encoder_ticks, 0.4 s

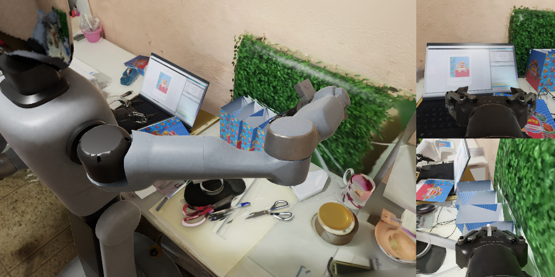R joints -147 -40 99 59 57 -3 -64, 615 -250 183, 15 64 -76, 97 -24 0, 8. L joints 99 -81 -35 -128 -8 14 7, 415 202 134, 95 -15 -27, -16 -99 0, 103. Camera -171 -617 957, 53 46 -72, 65 -76 0
376,1593,3178,2714,2696,2008,1320,8,3174,1121,1654,589,1957,2207,2131,103

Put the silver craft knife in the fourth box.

352,1580,3167,2687,2704,2042,1322,0,3174,1121,1654,589,1957,2207,2131,103
